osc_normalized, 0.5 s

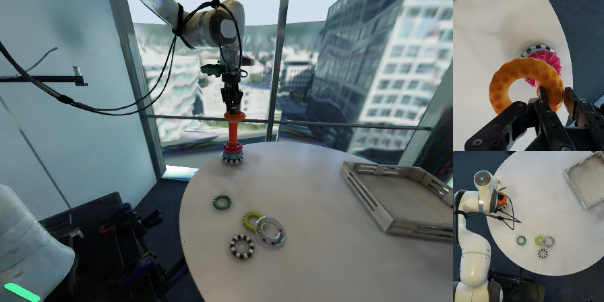R 667 94 243, 0 2 -100, 16 99 2, 25. Camera 212 -430 424, 56 68 -47, 77 -64 -1

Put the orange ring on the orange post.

[0.041, 0.110, -0.014, 0.000, 0.000, 0.000, 0.99]
